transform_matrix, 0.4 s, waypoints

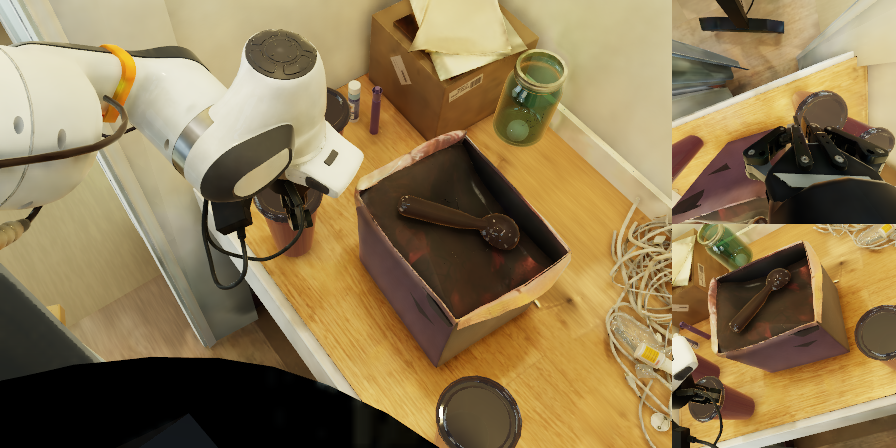R 494 268 175, 0 7 -100, 0 100 7, 11. Camera 428 -200 958, 13 48 -87, 96 -27 0
matrix: -1.000 0.002 0.002 0.494 0.002 0.997 0.072 0.268 -0.002 0.072 -0.997 0.175; gripper: 0.011

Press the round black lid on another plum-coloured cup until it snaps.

matrix: -1.000 0.003 0.004 0.495 0.003 0.997 0.072 0.268 -0.004 0.072 -0.997 0.175; gripper: 0.051
